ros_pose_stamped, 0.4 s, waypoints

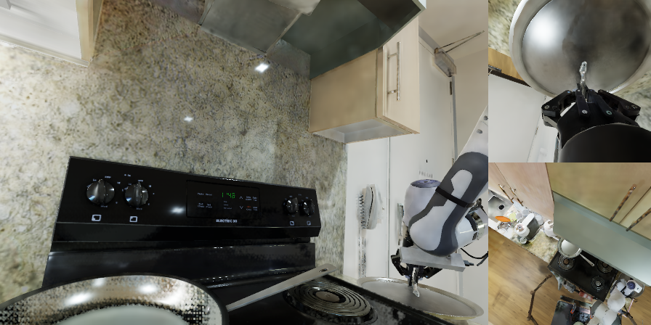R 600 -488 80, 15 -48 -87, 94 33 -1, 11. Camera 483 476 293, 67 -73 15, -74 -66 9
pose: {position: {x: 0.5997, y: -0.4883, z: 0.0804}, orientation: {x: 0.559, y: 0.788, z: -0.155, w: 0.207}}
gripper: {position: 0.0109}

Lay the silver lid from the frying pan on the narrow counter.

pose: {position: {x: 0.6038, y: -0.4956, z: 0.0583}, orientation: {x: 0.565, y: 0.781, z: -0.156, w: 0.215}}
gripper: {position: 0.0000}
